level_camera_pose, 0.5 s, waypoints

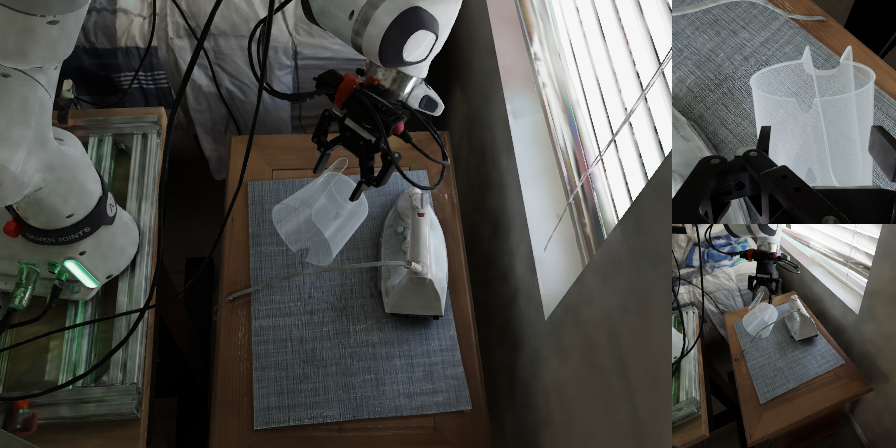R 0 898 583, -43 78 -45, -75 -3 66, 72. Camera 1036, 0 87 49, 100 0 0
R500725396457578455425497566072

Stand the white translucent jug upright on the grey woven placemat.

R495721394494600495424499565072
